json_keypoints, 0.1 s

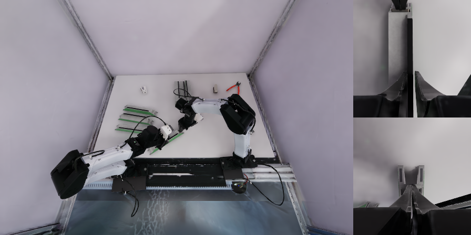R 222 -4 34, -8 14 -99, -86 -51 0, 0. L 153 90 55, 39 -68 -62, -87 -50 0, 7. Camera -145 29 852, 49 -1 -87, -7 -100 -3
{"right": {"points": [232.2, -20.5, 152.2, 231.1, 1.3, 33.8, 213.9, -9.0, 33.8]}, "left": {"points": [106.2, 171.2, 129.7, 141.5, 82.9, 55.2, 164.9, 96.4, 55.2]}}

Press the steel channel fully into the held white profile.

{"right": {"points": [236.6, -18.4, 152.5, 235.5, 2.4, 33.9, 218.2, -7.7, 34.0]}, "left": {"points": [106.2, 171.2, 129.6, 144.6, 84.6, 55.2, 161.9, 94.6, 55.2]}}
